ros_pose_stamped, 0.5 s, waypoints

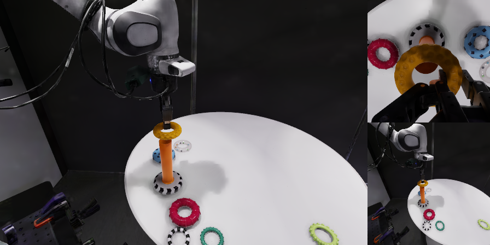R 528 -56 233, 0 2 -100, 56 82 2, 25. Camera 188 -487 535, 61 63 -48, 71 -70 -1
pose: {position: {x: 0.5275, y: -0.0564, z: 0.2325}, orientation: {x: -0.296, y: -0.955, z: -0.010, w: 0.001}}
gripper: {position: 0.0255}

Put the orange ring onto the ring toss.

pose: {position: {x: 0.5167, y: -0.0546, z: 0.2354}, orientation: {x: -0.306, y: -0.952, z: 0.002, w: -0.003}}
gripper: {position: 0.0004}
